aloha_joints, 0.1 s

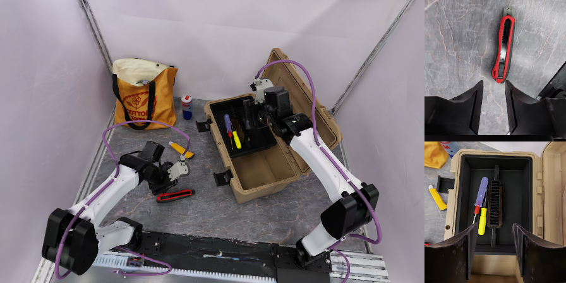R joints 28 95 94 -33 4 2, 418 -86 284, 75 35 -56, 42 -91 0, 55. L joints -16 65 42 -49 18 47, 195 219 96, 20 -38 -90, -91 -42 -3, 31. Camera -144 30 953, 55 3 -84, 9 -100 3
[-0.275, 1.134, 0.737, -0.859, 0.318, 0.815, 0.38, 0.493, 1.665, 1.644, -0.584, 0.077, 0.032, 0.66]

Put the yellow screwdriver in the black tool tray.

[-0.189, 1.076, 0.637, -0.829, 0.528, 0.984, 0.39, 0.504, 1.716, 1.504, -0.409, 0.133, 0.066, 0.66]
